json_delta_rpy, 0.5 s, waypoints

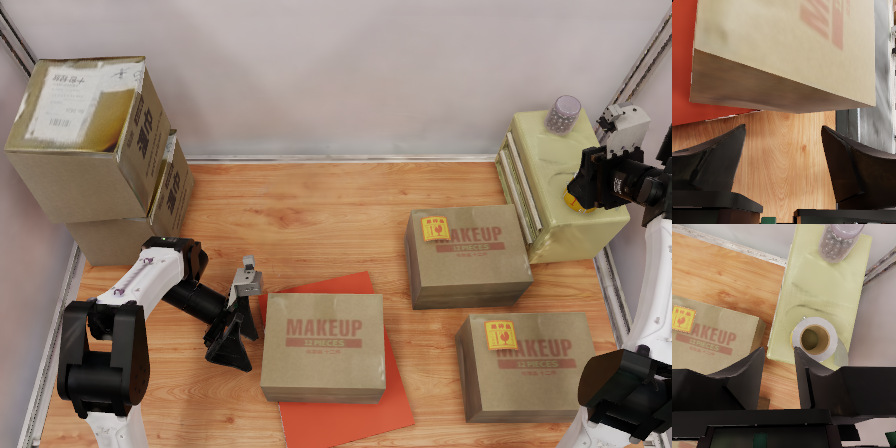R 500 -422 277, 74 25 -62, 32 -95 0, 37. L 270 159 78, -32 -82 -47, -80 -4 60, 87. Camera -6 -5 1027, 49 1 -87, 0 -100 -1

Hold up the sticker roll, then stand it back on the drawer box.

{"right": {"position": {"x": 7.0, "y": -22.6, "z": -1.1}, "rotation": {"roll": -1.6, "pitch": 0.1, "yaw": -2.9}, "grip": 0.44}, "left": {"position": {"x": -0.5, "y": 0.0, "z": 0.1}, "rotation": {"roll": -0.1, "pitch": 0.4, "yaw": 0.1}, "grip": 1.00}}
